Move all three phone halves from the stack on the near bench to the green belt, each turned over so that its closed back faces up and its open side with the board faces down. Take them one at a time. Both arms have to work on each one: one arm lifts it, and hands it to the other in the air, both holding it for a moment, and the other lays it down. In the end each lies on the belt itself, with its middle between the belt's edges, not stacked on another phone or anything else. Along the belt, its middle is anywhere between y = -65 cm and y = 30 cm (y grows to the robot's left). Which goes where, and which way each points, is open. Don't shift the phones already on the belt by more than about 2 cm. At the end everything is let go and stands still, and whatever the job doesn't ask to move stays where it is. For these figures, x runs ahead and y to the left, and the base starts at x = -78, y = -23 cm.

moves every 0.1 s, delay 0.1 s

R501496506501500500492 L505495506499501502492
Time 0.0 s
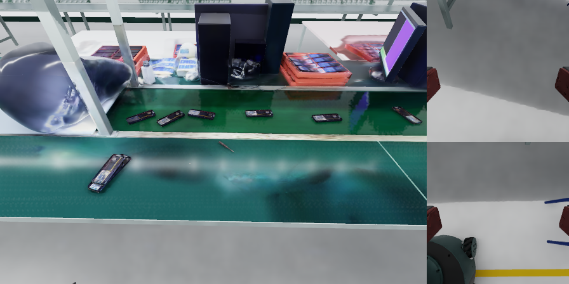C544 R604663253501587548600501497086e612600146 L393670277500570571596480520086e403610153 E500544

R504491510501500499492 L509489512499502504492
R506486518502500498500e529510518 L515480521500503507500
R507481524504499498500e538512525 L521475527499504509500
R509478529505498497500 L525470533498505510500
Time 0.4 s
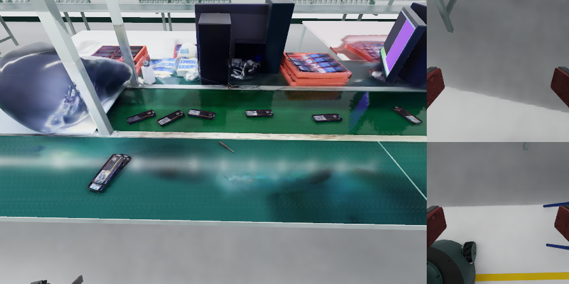C544 R605660259502586551600500496079e617604151 L399665282497572570598488516079e409615160 E500544

R509476531505500497500 L527468536497507511500
R509475533505500498500e530517538 L528467537497509510500
R509476532505499498500e536512540 L527468536497510509500
R510475533506498496500 L527468537496512508500
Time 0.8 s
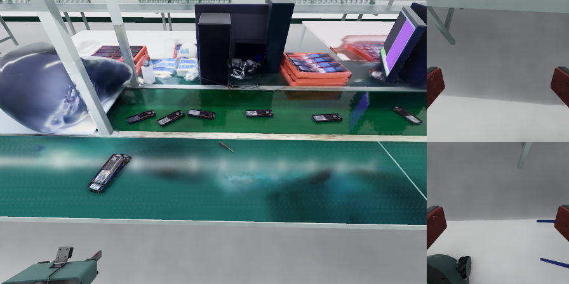C544 R609650273505582557600496497079e627612165 L411652296494575566600504504079e420627182 E500544

R509475532506499497500 L527469537494513507500
R509474532505500498500 L527470536493515506500
R509474532505499498500e522506541 L526471535491516505500
R509474532506499497500e523500538 L524473534489517503500
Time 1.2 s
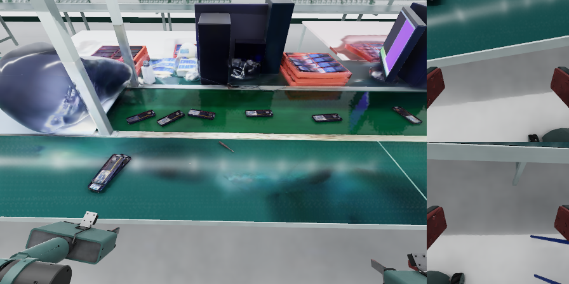C544 R612640287507577564600493497079e634619182 L423641310499581558597514482079e427632215 E500544

R510475531506499497500 L524474532488518502500
R510475531506499498500 L522476529486518502500
R510475531506499498500 L520479527484518502500
R508477529506499498500 L517482523484516501500
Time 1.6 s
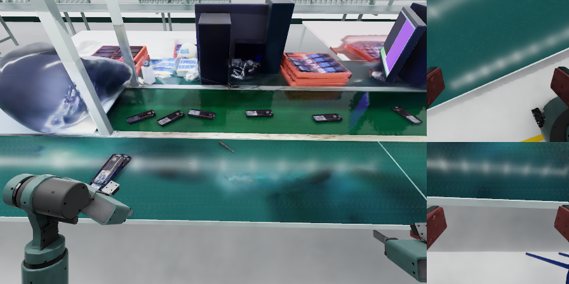C544 R616629301508570571599490498079e641619197 L433633322508592538588511455079e431623247 E500544

R508479526505499498500e515492526 L513484519485514501500
R507484518503500498500e516490520 L509489513489510500500
R506488513503500498500 L506492509492507500500
R503494506 L502496504496503500500
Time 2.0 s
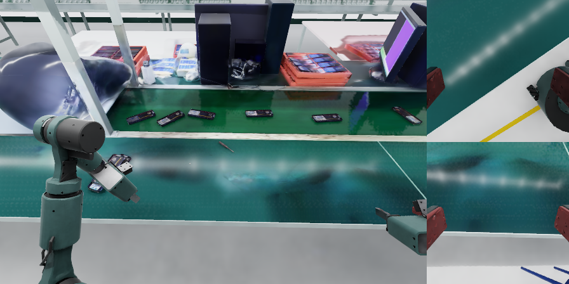C544 R619622311510565575599487498079e645618207 L438628329512598517579501438079e433611265 E500544

R501498500 L500497502
R501500498
R501500498
R501500498
R501500498
hold
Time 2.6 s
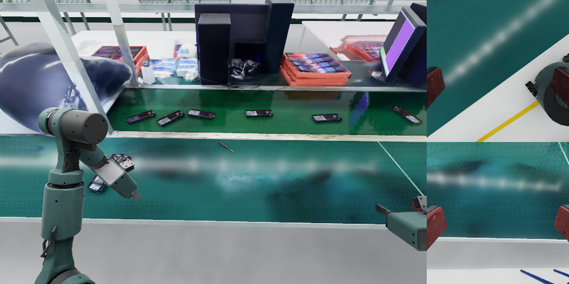C544 R619621312510564576599487498079e645618209 L438627330512598515578500437079e433609268 E500544

hold
B505498504
B509495507
B513493509
B516491512
B517491512
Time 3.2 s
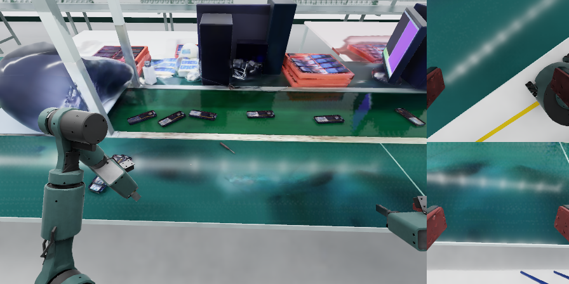C544 R621622317509564576599487499079e649619214 L440628332512598515579500438079e435610270 E500544

B517491512
B517491512
B516491513
B516490513
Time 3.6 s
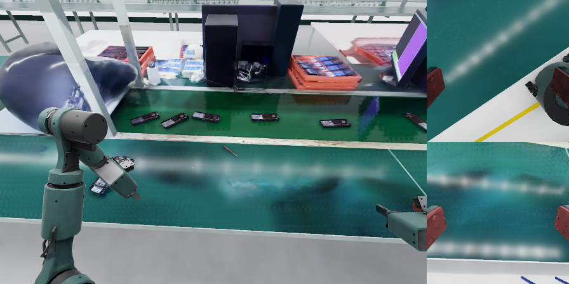C544 R620625313510564576599487498079e646622210 L439632331512598515578500437079e434613269 E500544

B516490513
B516490513
B517491512
B517491512
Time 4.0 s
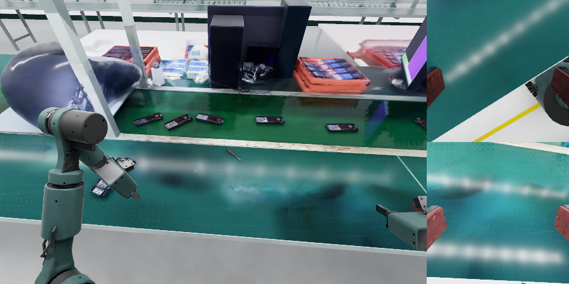C544 R618620318510564576599487499079e645617214 L437626334512598515578500438079e432608272 E500544

B517491512
B516491512
B516491512
B516491513
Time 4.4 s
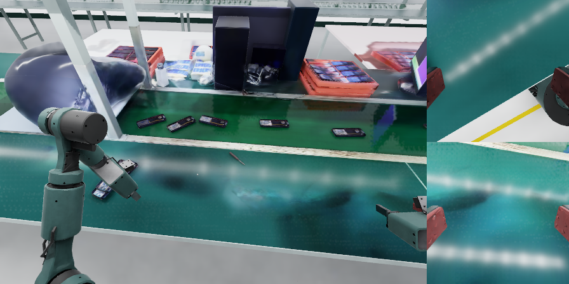C544 R617622317510564576599487498079e644619213 L436629333512598515578500438079e431610271 E500544

B516490513
B517490513
B517490512
B517491512
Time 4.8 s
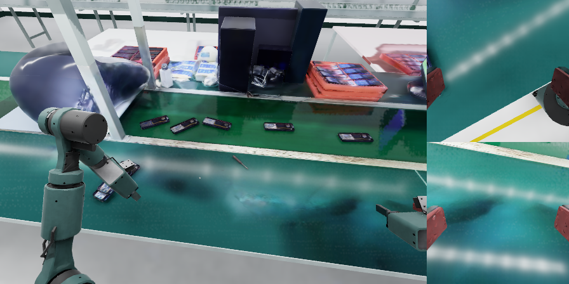C544 R619622318509564576599487499079e646619215 L438629334512598515578500438079e433610272 E500544

B516491512
B516491513
B516491513
B516490513
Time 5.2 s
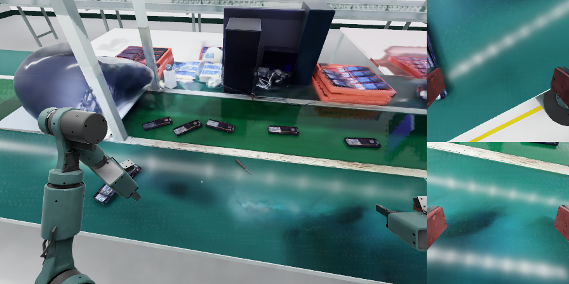C544 R617623311509564576599487499079e644619208 L436629327512598515578500438079e431611265 E500544

B517490512
B517490512
B517491512
B516491513
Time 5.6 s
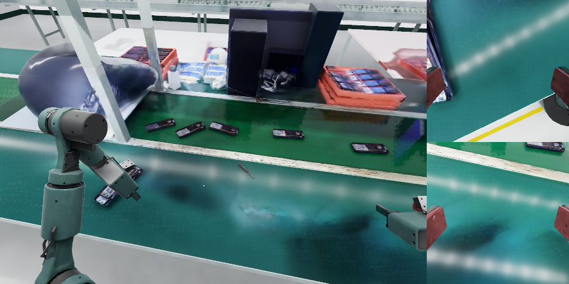C544 R621623313511564576599487497079e646619209 L441629333512598514577500436079e434611271 E500544

B516491513
B516491513
B516491513
B516490512
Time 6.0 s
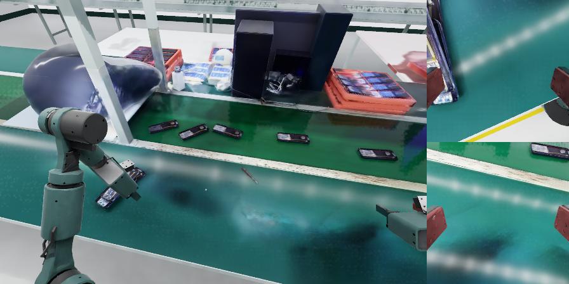C544 R615624320509564576599487499079e642621216 L434631335512598515578500438079e428612273 E500544

B516490512
B516490512
B517490512
B517491513
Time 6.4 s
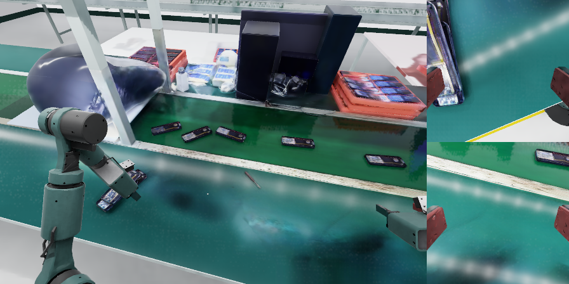C544 R621618319510564576599487498079e647615216 L440625336512598515578500437079e434606274 E500544

B517491513
B516491512
B516491512
B516490512
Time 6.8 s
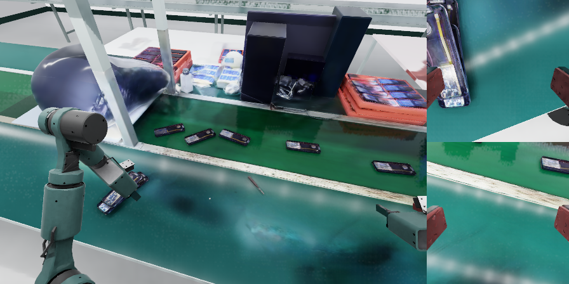C544 R623621313511564576599487497079e649618209 L442628331512598515578500437079e436609269 E500544

B516490513
B517490513
B517491513
B517491513
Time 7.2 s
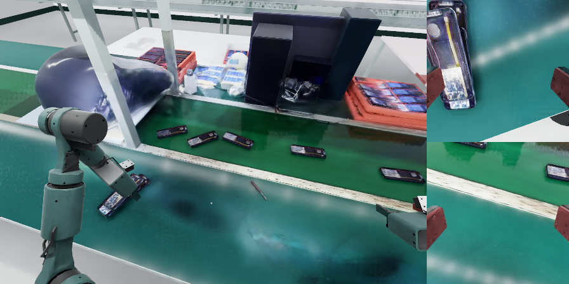C544 R622620314510564576599487499079e649617211 L441627330512598515578500438079e436608268 E500544

B516491512
B516491512
B516490512
B516490512
